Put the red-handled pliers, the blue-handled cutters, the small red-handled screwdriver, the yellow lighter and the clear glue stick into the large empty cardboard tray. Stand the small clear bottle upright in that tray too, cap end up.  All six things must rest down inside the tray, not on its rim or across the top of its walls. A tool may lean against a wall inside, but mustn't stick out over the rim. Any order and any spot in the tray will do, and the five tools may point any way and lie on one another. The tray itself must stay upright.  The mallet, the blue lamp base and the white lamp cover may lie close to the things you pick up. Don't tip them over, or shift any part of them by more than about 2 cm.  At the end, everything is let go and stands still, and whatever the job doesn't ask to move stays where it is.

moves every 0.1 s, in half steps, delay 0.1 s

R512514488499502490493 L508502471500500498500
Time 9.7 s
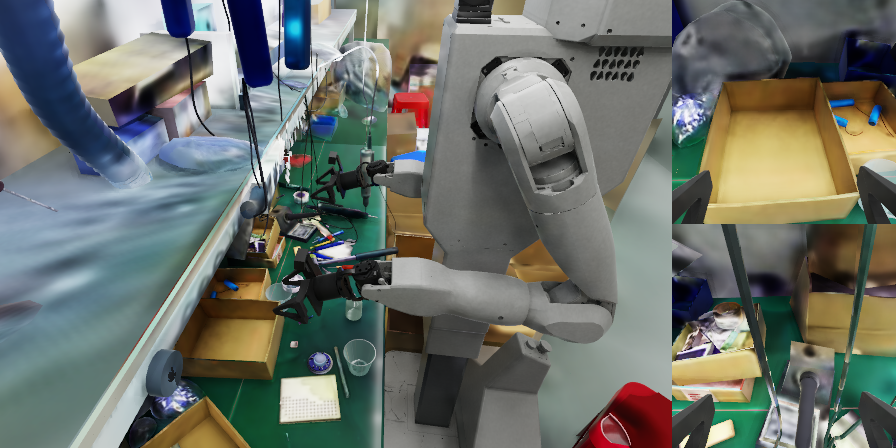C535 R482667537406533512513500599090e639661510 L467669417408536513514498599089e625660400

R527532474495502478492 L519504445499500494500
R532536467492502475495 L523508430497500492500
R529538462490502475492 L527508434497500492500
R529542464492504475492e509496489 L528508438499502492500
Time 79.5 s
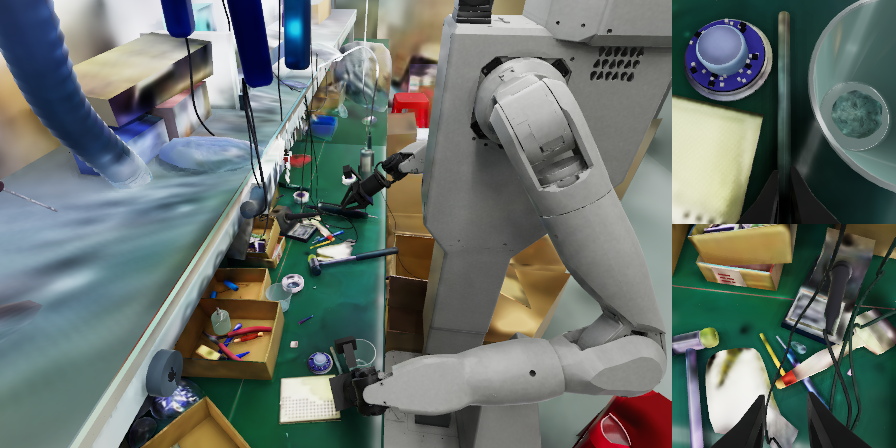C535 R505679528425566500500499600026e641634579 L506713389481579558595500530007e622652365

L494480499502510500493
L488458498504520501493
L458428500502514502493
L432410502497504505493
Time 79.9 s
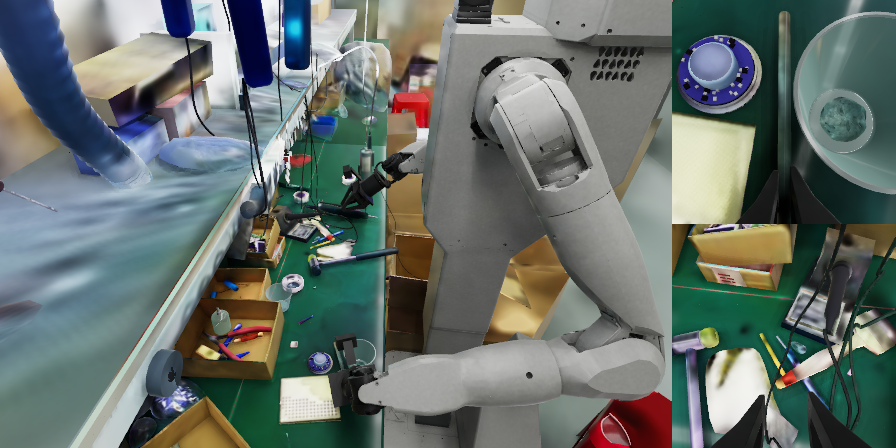C535 R505679528425566500500499600026e641634579 L506710390487578561597498523007e620652362

L446432506e460500471
L474468504e483496480
L501498496
L510508497
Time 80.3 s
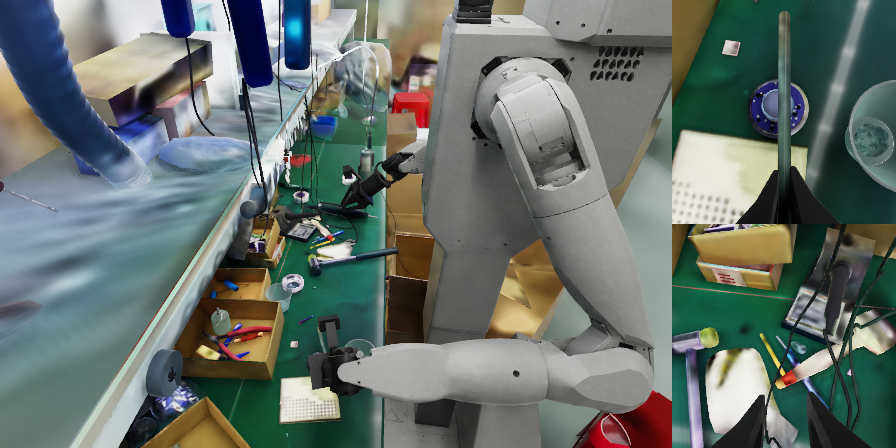C535 R505679528425566500500499600026e641634579 L496698390484578561598503522007e613653358

L508504499
L506502499
hold
hold
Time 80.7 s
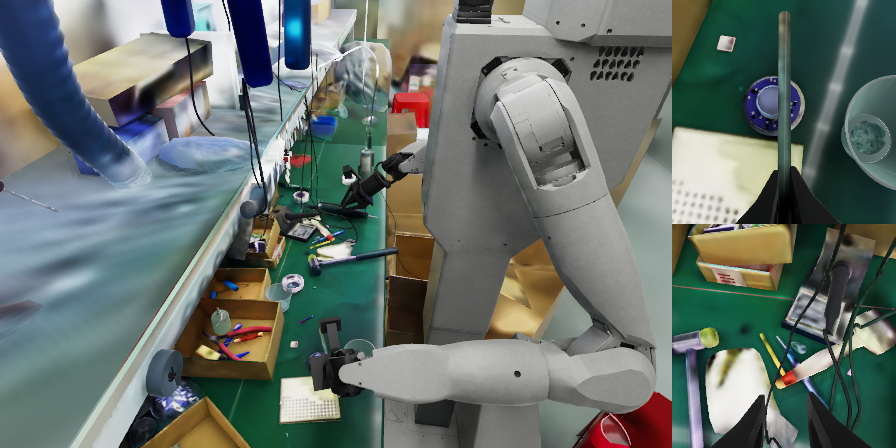C535 R505679528425566500500499600026e641634579 L497699390485578561598502522007e613652358

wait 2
L475488510500486500493
L452476517500470500493
L433466526501464504493
L428458532501466506493
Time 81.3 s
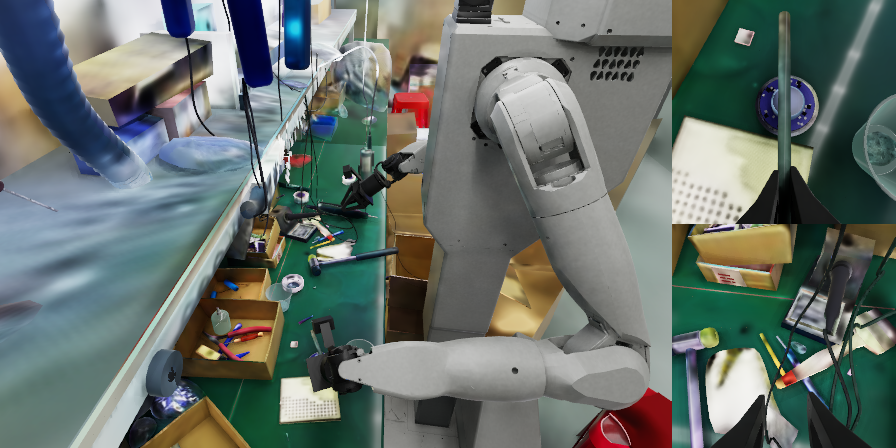C535 R505679528425566500500499600026e641634579 L493698391479579557594499535007e612654361

L428464530499468506493
L429468530501468506493
L429470530501468504493
L427472528501468504493
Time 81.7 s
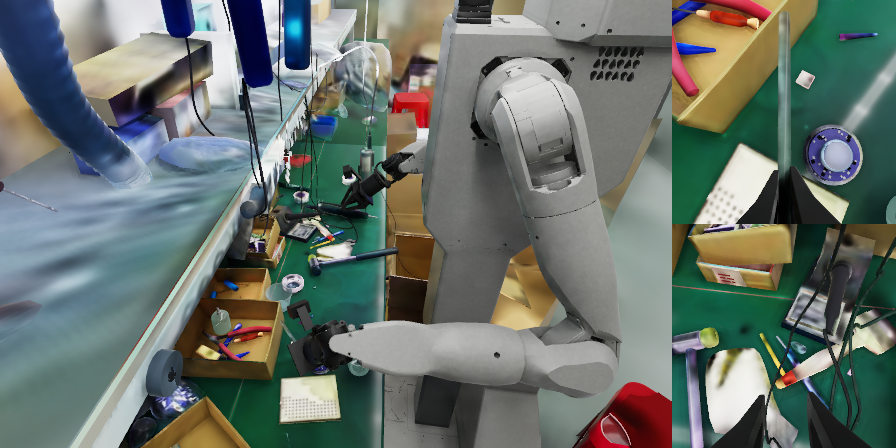C535 R505679528425566500500499600026e641634579 L480692396465579550583502556007e607660370

L425478529501470504493
L423482527503470504493
L423492527503474504493
L421500527502476502493
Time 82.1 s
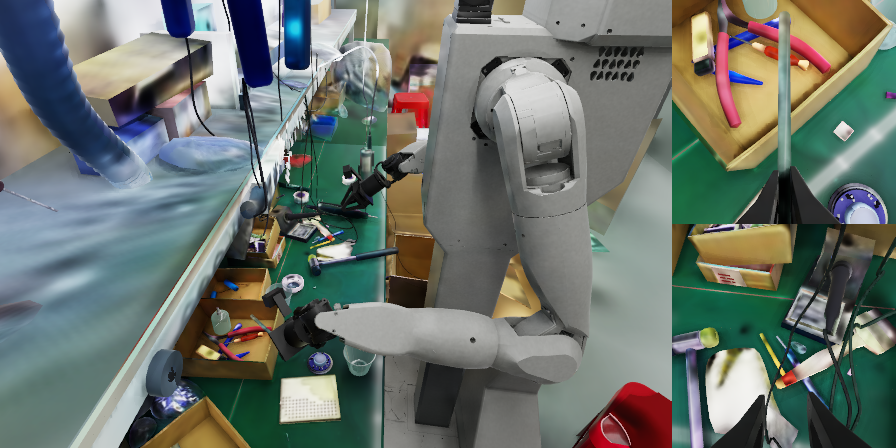C535 R505679528425566500500499600026e641634579 L467689401454579541569503572007e598665381

L427504524502478502493
L427508524504478501493e440518587
L427516524504480501493e437516598
L429520528506482501493
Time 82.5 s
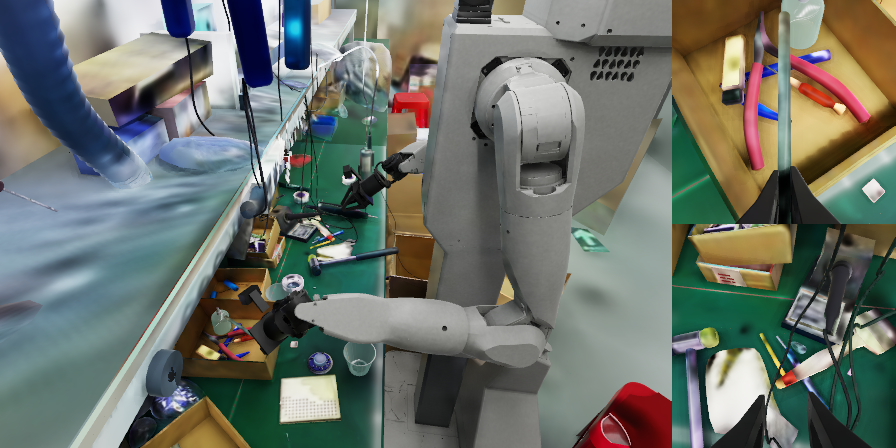C535 R505679528425566500500499600026e641634579 L454691405448578534558503582007e588669393

L437526529504484499493
L453530523502486500493
L464532519500488498493e470498559
L473526522502492498493e475498554
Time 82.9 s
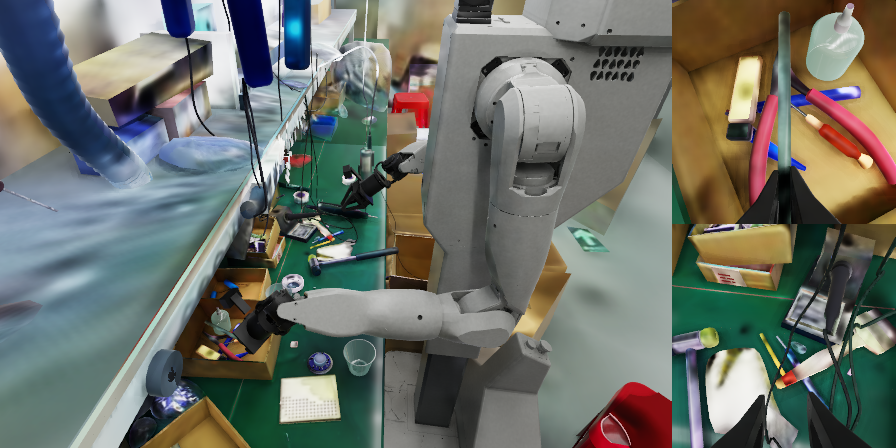C535 R505679528425566500500499600026e641634579 L443697409445578529548501588007e579670407

L480516517
L483510508
L490514499498496502493
L494516499
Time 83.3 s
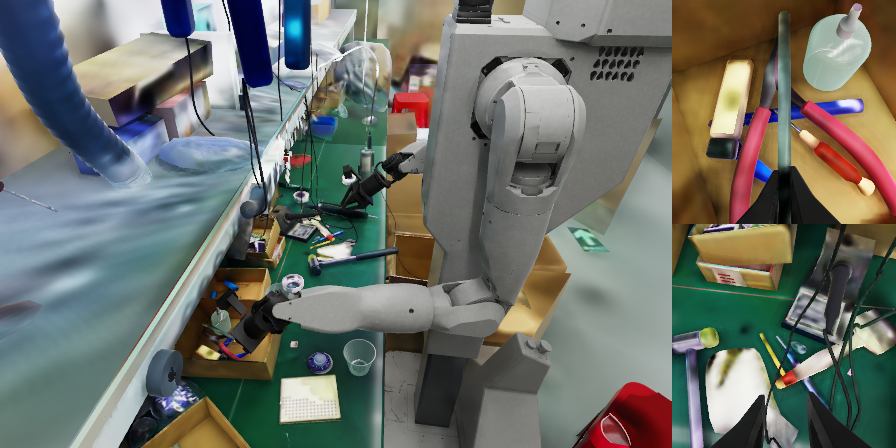C535 R505679528425566500500499600026e641634579 L440702412445579528546500589007e577669413

L497516505
L495514505
L494514503
L494512503
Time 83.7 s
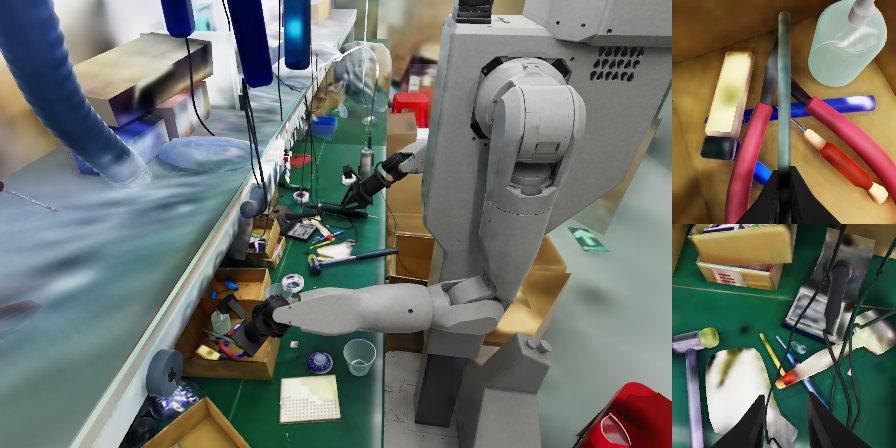C535 R505679528425566500500499600026e641634579 L440705412445579527545501589007e577669415

L494506501
L494500501500498500514
L494498499500498500513
L494496501500498500511
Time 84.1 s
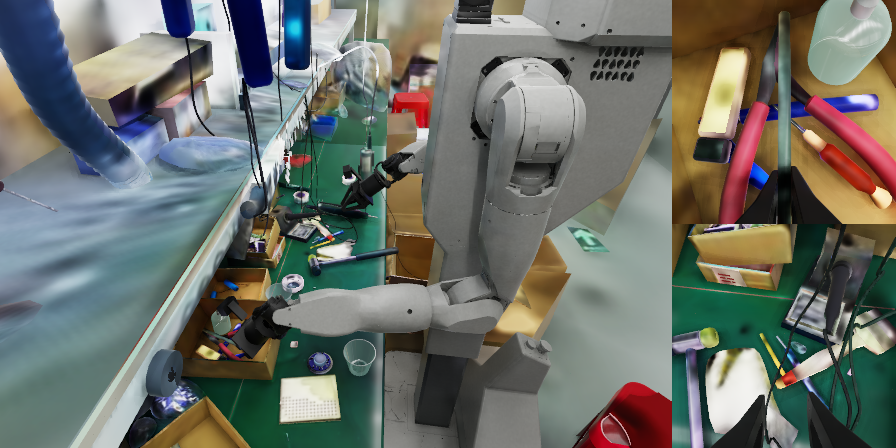C535 R505679528425566500500499600026e641634579 L440707412445579527545501589008e577669416

L494496499
L494496499
L496498499
hold
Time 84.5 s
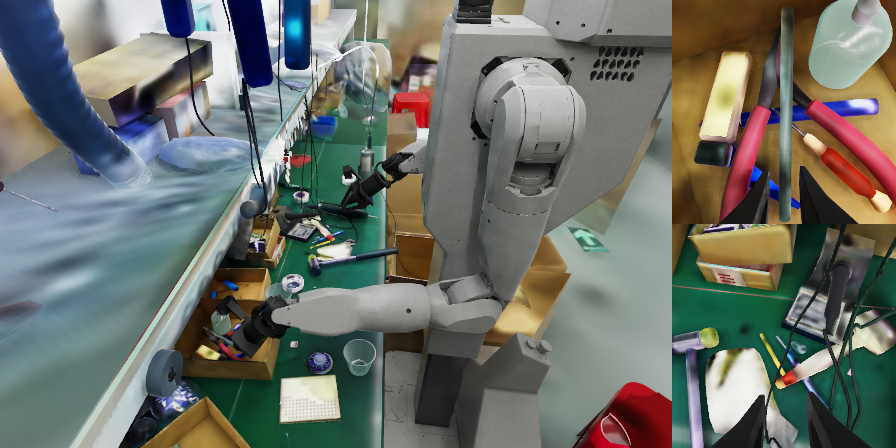C535 R505679528425566500500499600026e641634579 L439706412445579527544500590018e577669416

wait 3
L525460488505502507500
L547420477508502513500
L570408466508500517500
L578422463506500517500
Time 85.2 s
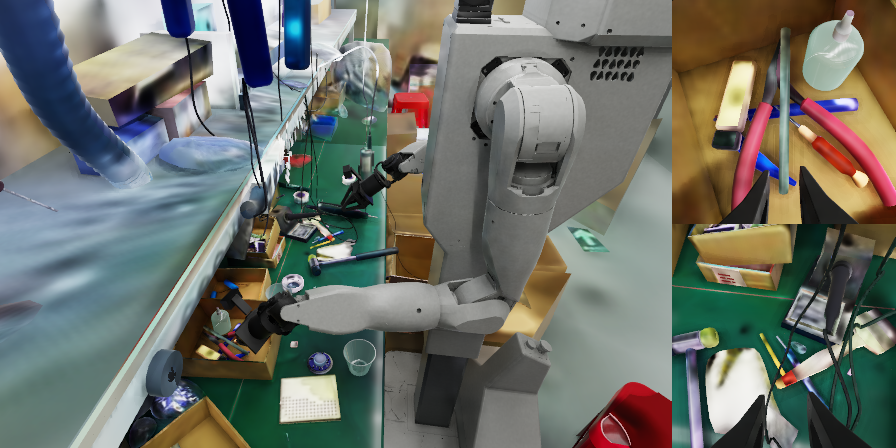C535 R505679528425566500500499600026e641634579 L444697410440574530544500590018e582669415

L582436466506502515500e591494475
L584442468508500513500e593490473
L572454470503500510500
L556462468499498506500
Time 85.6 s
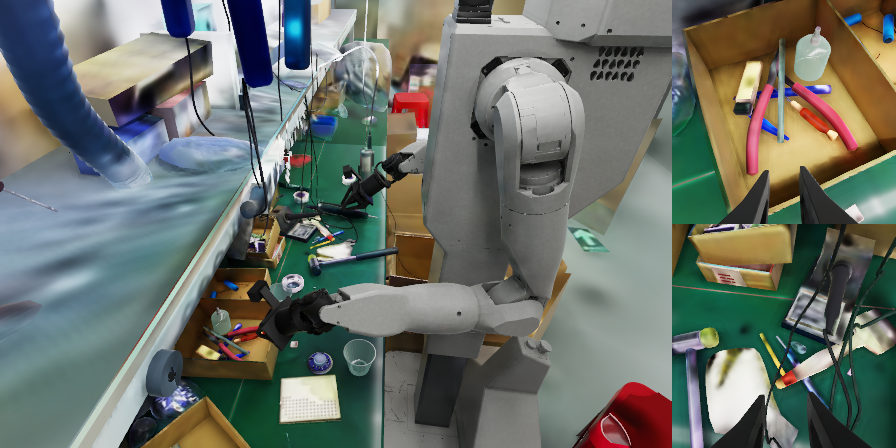C535 R505679528425566500500499600026e641634579 L459683404433566534544499590018e597668412

L529480488
L510490501e512498486
L501496506e504500487
L501498504
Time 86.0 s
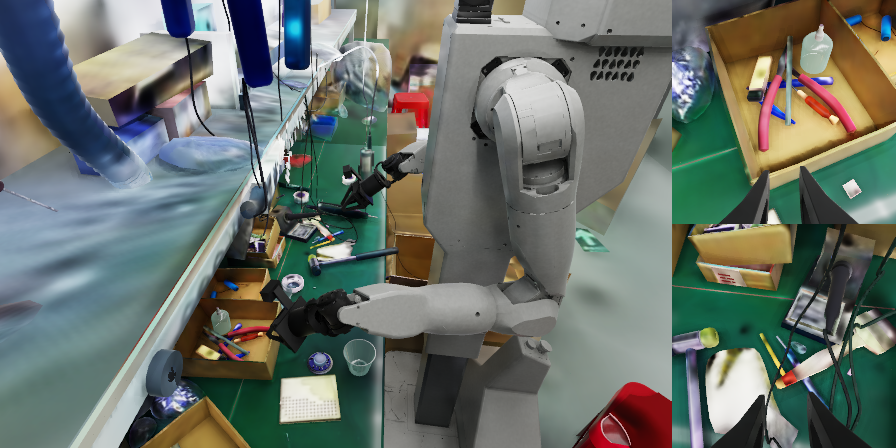C535 R505679528425566500500499600026e641634579 L464680400431564533543500590018e603667410

hold
hold
hold
hold
hold
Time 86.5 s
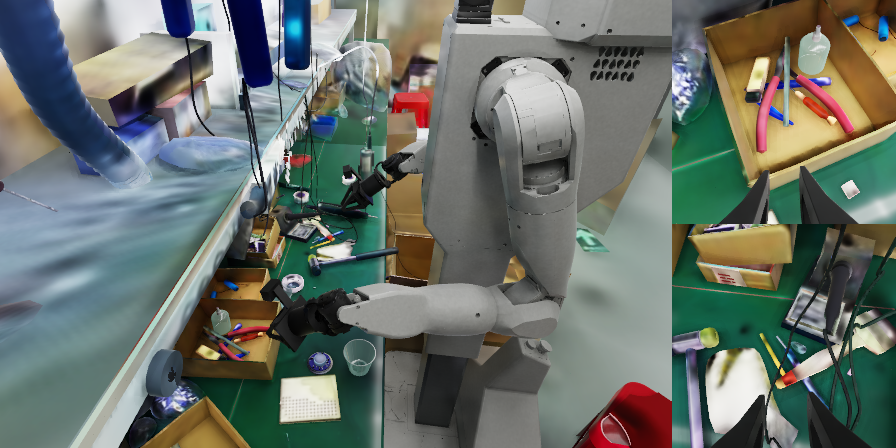C535 R505679528425566500500499600026e641634579 L464680400431564533544500590018e603667409

hold
hold
hold
hold
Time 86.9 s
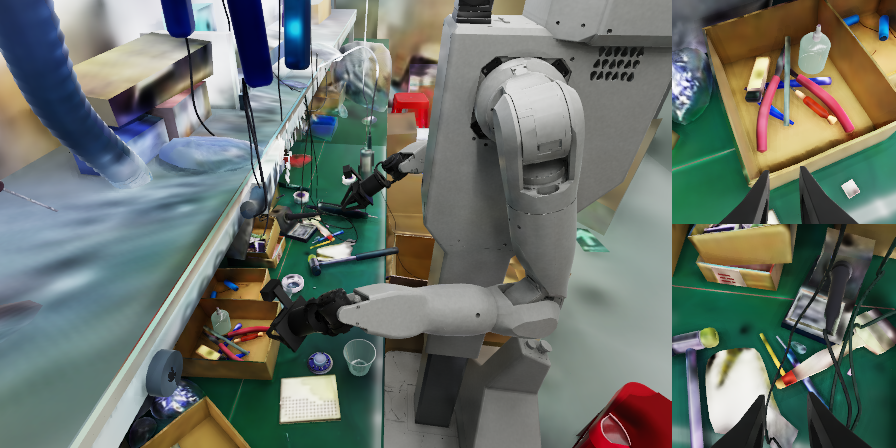C535 R505679528425566500500499600026e641634579 L464680400431565533544500590018e603667409

hold
hold
hold
hold
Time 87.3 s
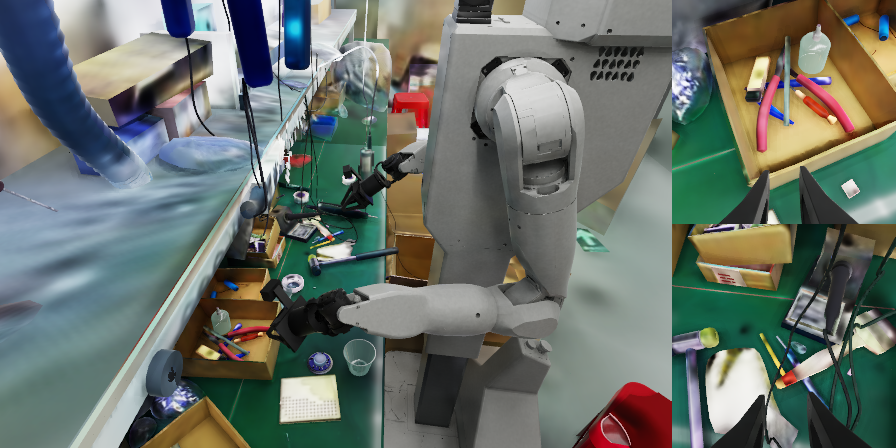C535 R505679528425566500500499600026e641634579 L464680400431565533544500590018e603667409

hold
hold
hold
hold
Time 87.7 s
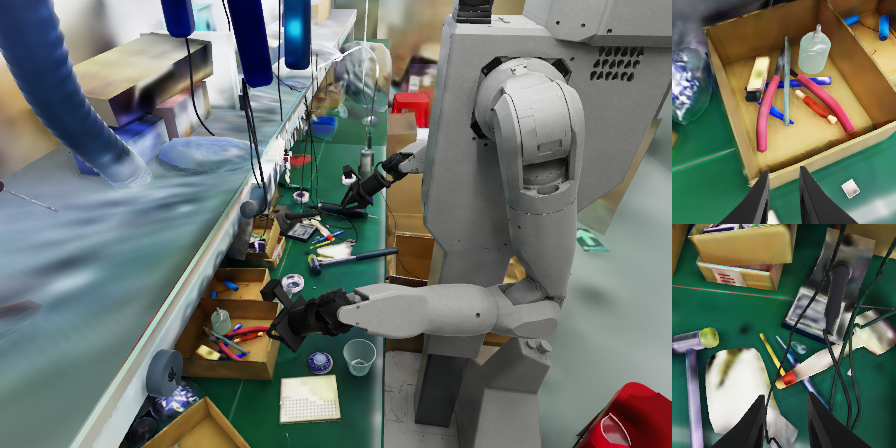C535 R505679528425566500500499600026e641634579 L464680400431565533544500590018e603667409

done
